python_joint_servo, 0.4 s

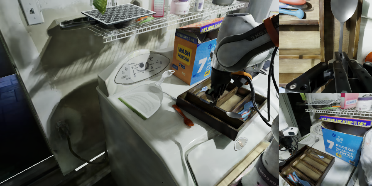R joints -7 -35 -7 -170 -7 135 -12, 295 -67 83, -1 0 -100, -10 100 0, 9. Camera -12 519 557, 67 -47 -58, -58 -82 0
arm.servo_j([-0.122, -0.605, -0.120, -2.965, -0.122, 2.357, -0.217])
arm.gripper.move(0.009)

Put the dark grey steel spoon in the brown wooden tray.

arm.servo_j([-0.127, -0.449, -0.125, -3.002, -0.127, 2.556, -0.216])
arm.gripper.move(0.000)
